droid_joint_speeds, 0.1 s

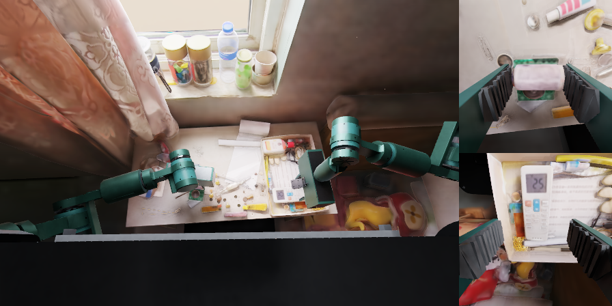R joints -73 66 34 -116 28 103 -15, 214 -244 128, -1 0 -100, 100 6 -1, 65. L joints 67 99 -32 -71 -15 90 -65, 256 122 42, 0 0 -100, -13 -99 0, 49. Torso joints 14. Base. Head 0 68. Camera 60 -1 856, 37 0 -93, -1 -100 0

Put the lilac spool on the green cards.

[0.00, 0.00, 0.00, 0.00, 0.00, 0.00, 0.00, 0.20, -0.08, -0.10, 0.27, 0.04, -0.18, -0.12, -0.22, 0.41, 0.000, 0.000, 0.000, 0.00, 0.00, 0.00]
